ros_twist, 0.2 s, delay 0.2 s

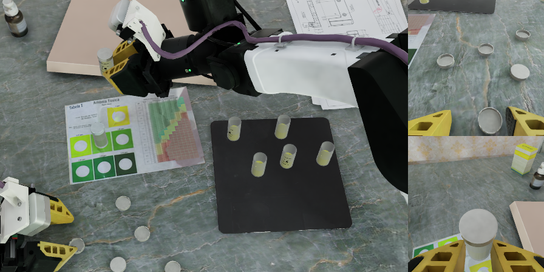R 386 130 132, 13 91 -39, 99 -14 0, 19. L 172 189 27, 18 -87 -45, -98 -20 -1, 44. Camera -112 2 711, 55 -1 -83, 0 -100 1

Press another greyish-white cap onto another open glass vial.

right_twist: {linear: {x: 0.053, y: 0.110, z: -0.058}, angular: {x: -0.07, y: 0.00, z: 0.31}}
right_gripper: {position: 0.000}
left_twist: {linear: {x: 0.001, y: -0.001, z: -0.014}, angular: {x: -0.01, y: -0.02, z: 0.00}}
left_gripper: {position: 0.043}
